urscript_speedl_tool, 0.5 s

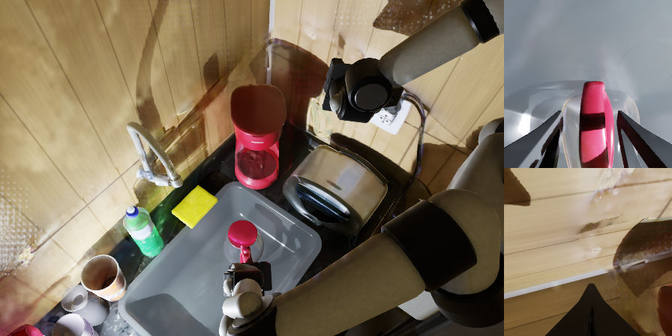R 184 545 615, 7 25 97, -10 96 -24, 0. L -5 989 324, -1 91 41, -100 1 -5, 45. Camera 1064, 0 83 55, 100 0 0

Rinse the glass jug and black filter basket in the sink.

speedl(in_tool([0.000, 0.000, 0.000, 0.00, 0.00, 0.00]), a=5) # right
rq_move(255) # right
speedl(in_tool([0.002, 0.003, 0.011, 0.00, 0.00, 0.00]), a=5) # left
rq_move(254) # left
